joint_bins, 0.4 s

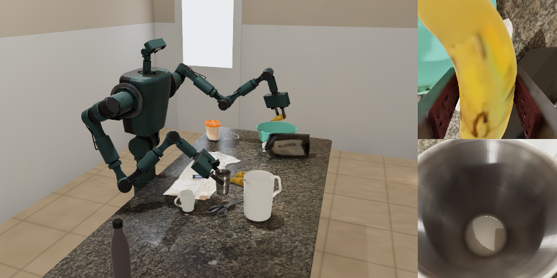R joints 124 -87 52 109 -5 -86 -150, 498 -267 121, 75 13 -65, 18 -98 1, 65. L joints -151 -89 91 -72 4 110 -64, 619 508 199, 31 9 -95, 87 -43 24, 34. Camera 948 -1679 847, -32 88 -34, 94 34 0

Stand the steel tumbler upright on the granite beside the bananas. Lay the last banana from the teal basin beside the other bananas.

139 127 104 107 146 152 133 179 139 99 152 98 116 147 158 88
